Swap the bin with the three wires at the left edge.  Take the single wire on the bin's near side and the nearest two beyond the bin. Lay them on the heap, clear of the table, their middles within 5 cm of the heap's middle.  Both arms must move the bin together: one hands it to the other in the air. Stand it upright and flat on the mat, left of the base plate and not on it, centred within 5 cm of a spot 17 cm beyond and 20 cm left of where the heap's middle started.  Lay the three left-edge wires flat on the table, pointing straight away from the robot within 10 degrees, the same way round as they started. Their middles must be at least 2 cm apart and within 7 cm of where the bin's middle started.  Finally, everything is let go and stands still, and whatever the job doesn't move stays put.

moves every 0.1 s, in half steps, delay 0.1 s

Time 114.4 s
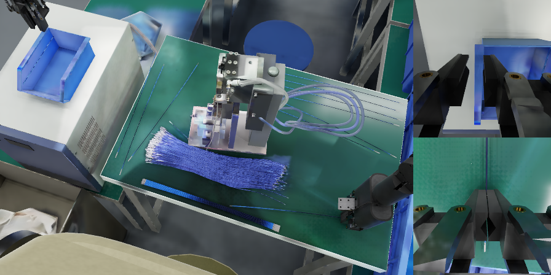C566 R584738300500600501516499599001e633654250 L389691415500600501595500469016e376623349

hold
hold
R501488502
R501476502
R499472503
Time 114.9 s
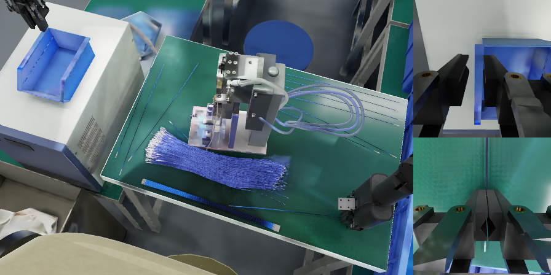C566 R585736300501600501516499599001e633653250 L389691415500600501595500469016e376623349

R499478503
R501478502498500501499
R500474500
R498470501
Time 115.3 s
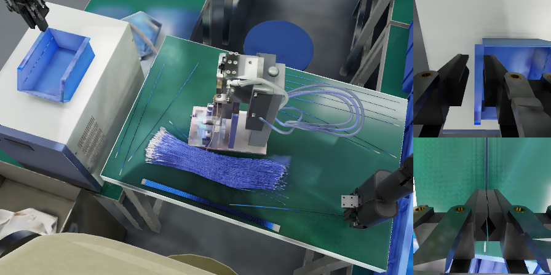C566 R585731301500600500516500599001e633651251 L389691415500600501595500469016e376623349

R500482500
R501494502
hold
hold
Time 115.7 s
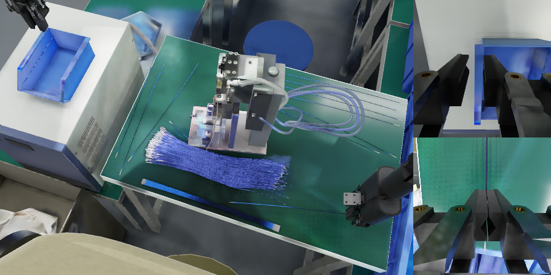C566 R585729301500600500516500599001e632650253 L389691415500600501595500469016e376623349

hold
R480502503500496500499e487506513
R429504509500486500499e457520535
R374500513504474501499e422534558
R346494511508468504499e404538561
R354490504508472504499e408532552
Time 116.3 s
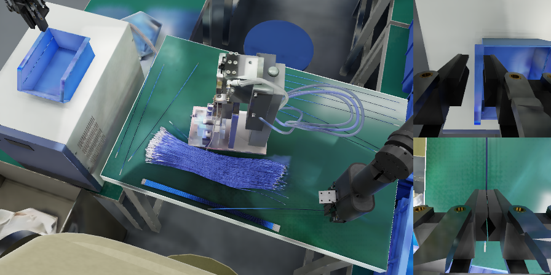C566 R563728304499600503501497600001e621654261 L389691415500600501595500469016e376623349

R401490499505482503499e433520533
R458494499503492501499e473508513
R492498501
hold
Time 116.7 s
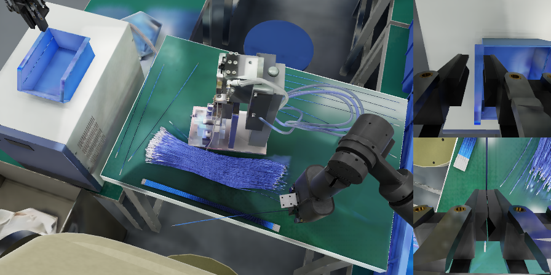C566 R549727304497600506492494599001e610658267 L389691415500600501595500469016e376623349

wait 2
R489502516504506499499e485502507
R459504560511526496499e445506525
R423502597518542496499e398506542
R405496607522548495499e373500544
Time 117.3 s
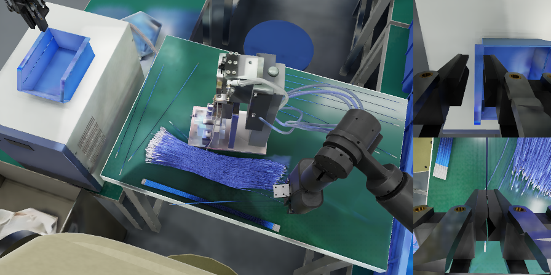C566 R543728315502599513511487599001e600658271 L389691415500600501595500469016e376623349

R410490589522544495499e379494534
R436488555516526497499e418494519
R473494520506508500499e468498506
R494498502
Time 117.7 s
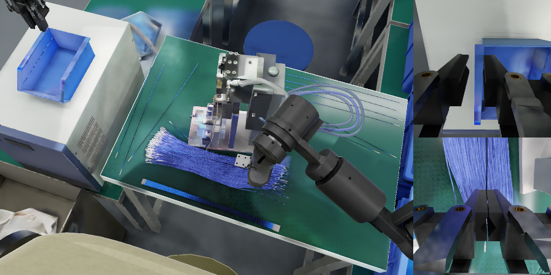C566 R528726327507597523530476592001e582658276 L389691415500600501595500469016e376623349

hold
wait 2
R500508500
R500514500
R500514500
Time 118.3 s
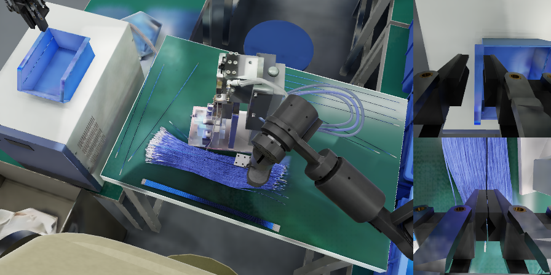C566 R529727328507597523531476592001e582658276 L389691415500600501595500469016e376623349

R500514500
R500512500
R500510500
R500508500
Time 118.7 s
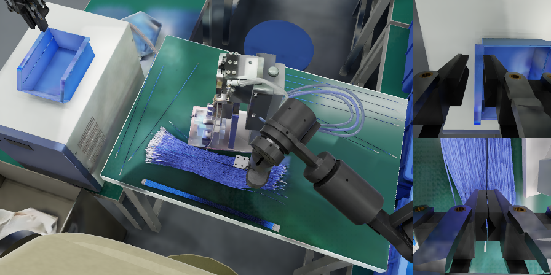C566 R529729328507597523531476592001e582659275 L389691415500600501595500469016e376623349

hold
hold
R500500500500500500514
R500500500500500500509
